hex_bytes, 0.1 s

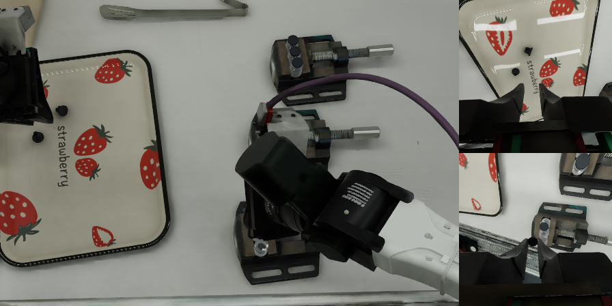R 47 736 198, -33 86 40, 94 26 22, 17. L -283 769 364, 21 92 34, 97 -22 0, 25. Camera 857, 1 93 37, 100 -2 0

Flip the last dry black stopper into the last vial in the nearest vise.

7E77FF80B7C18027CBFFF7FF7D581D85C80B817B67
